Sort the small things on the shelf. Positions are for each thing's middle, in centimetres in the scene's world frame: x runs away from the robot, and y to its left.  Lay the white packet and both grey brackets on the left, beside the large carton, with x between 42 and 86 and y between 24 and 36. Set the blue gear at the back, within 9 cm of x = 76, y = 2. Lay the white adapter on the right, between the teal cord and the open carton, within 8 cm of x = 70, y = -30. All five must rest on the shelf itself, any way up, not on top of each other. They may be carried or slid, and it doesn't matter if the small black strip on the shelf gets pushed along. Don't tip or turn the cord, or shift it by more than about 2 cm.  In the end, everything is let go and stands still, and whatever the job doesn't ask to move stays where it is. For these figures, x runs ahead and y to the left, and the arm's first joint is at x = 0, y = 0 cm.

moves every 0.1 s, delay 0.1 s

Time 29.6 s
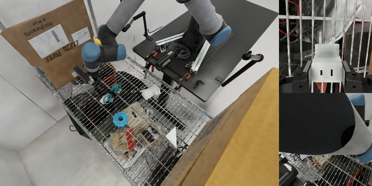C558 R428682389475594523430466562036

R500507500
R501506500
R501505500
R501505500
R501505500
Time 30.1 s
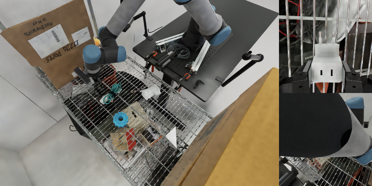C558 R428684389475594523430466562036

R501505500
R501505500
R501504500
R501504500
R501503500
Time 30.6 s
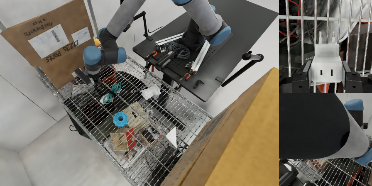C558 R428686389475594523430466562036

R501504500
R501503500
R501504500
R501503500
R501504500
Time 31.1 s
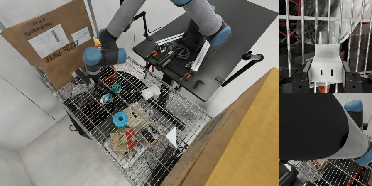C558 R428687389475594523430466562036

R501503500
R501504500
R501504500
R501503500
hold
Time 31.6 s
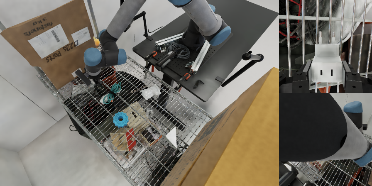C558 R428688389475594523430466562036

hold
hold
hold
hold
hold
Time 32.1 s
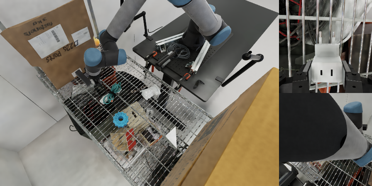C558 R428689389475594523430466562036

hold
hold
hold
R501499500500500500524
R501499500500500500524
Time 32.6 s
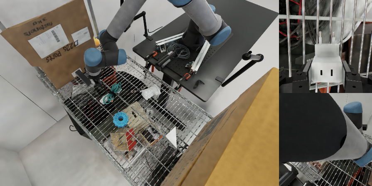C558 R428689389475594523430466562036

R501498500500500500524
R500497499500500500515
R503484496
R507472493
R510459490
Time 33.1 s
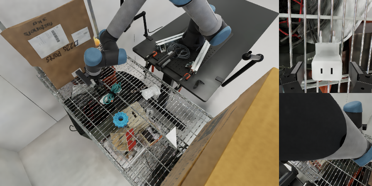C558 R429687389475594523430466562060

R511457489
R511455489
R511455489
R507470493
R502484497
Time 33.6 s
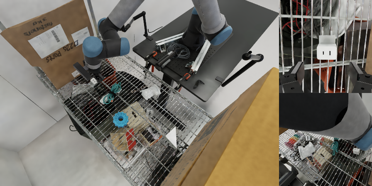C558 R434669384475594523430466562060

R499496500
R499497500
R499497500
R499497500
R499498500
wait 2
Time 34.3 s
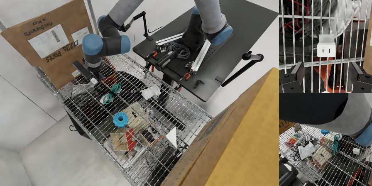C558 R434667384475594523430466562060

hold
R508503491498498500500
R533513469493492498500
R569526442486484496500
R605534422480477494500
R631533417476473493500
R592519446484482495500
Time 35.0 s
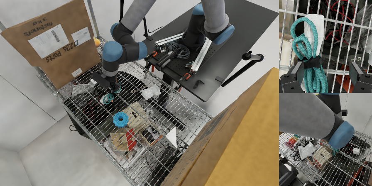C558 R460675363477597501417480552060

R597513455485481495500
R601509462485480495500
R624509460482476493500
R583503477487484495500
R540501491494493498500
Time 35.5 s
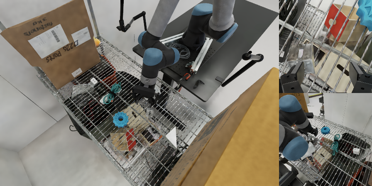C558 R507681343490595470403498525060

R511501498
R502500500
hold
R502501501
R502502501
R501501501
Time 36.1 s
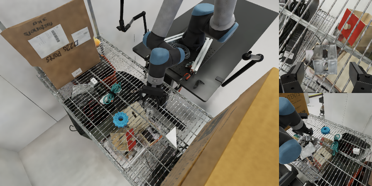C558 R513681342492594466402500522060

R501501500
hold
R500507498500498500500
R499512497500496500500
R499512497500496500500
R499511497
R498512496
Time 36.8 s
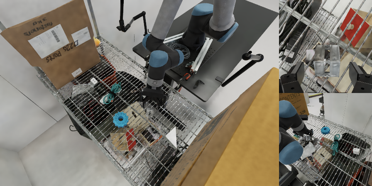C558 R514684341494594466402500518060

R498510496
R498511495
R498512494
R498511495
R498506497
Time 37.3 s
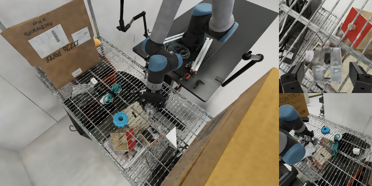C558 R513689339494594466402500518060

R499502498
R499502499500500500486
R499500499500500500486
R499500499500500500473
R499499499500500500485
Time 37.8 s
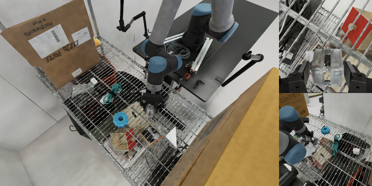C558 R513690339494594466402500518046

R499499499500500500473
R499499500500500500481
R499499500500500500481
R499499500500500500481
R499489500
R499479500
